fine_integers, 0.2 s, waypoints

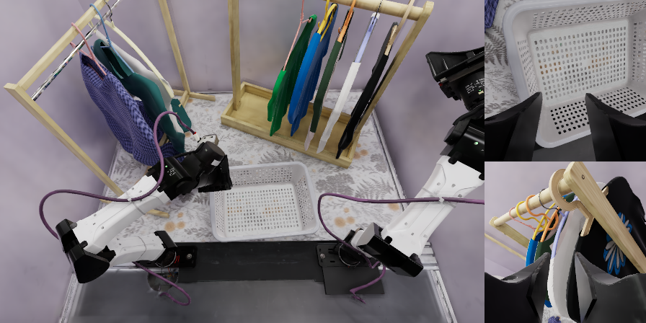R 285 -377 564, 100 1 8, 6 -76 -65, 29. L 177 106 204, 53 -30 -80, -6 -95 31, 51. Camera -191 30 943, 52 2 -86, 0 -100 -2
28507,-37700,56376,-17304,6323,-18677,2922,17742,10624,20427,27059,451,7835,5064

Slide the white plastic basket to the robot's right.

28504,-37709,56373,-17317,6327,-18681,2966,15848,13260,18703,27827,732,5404,5210
